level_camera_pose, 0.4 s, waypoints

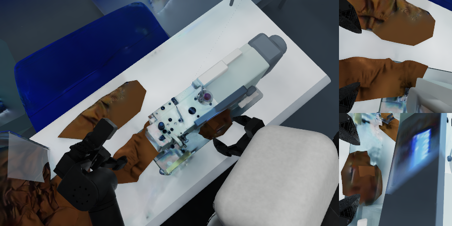R 179 1000 237, -53 67 53, 71 1 70, 92. L -183 1000 170, 28 91 32, 75 0 -66, 92. Camera 1071, 0 96 28, 100 0 0
R545750309447567553571501570092 L454750292528591532575500434092

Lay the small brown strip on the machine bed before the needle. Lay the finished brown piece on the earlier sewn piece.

R543753311447567552570500571047 L456754293528591532575500433047
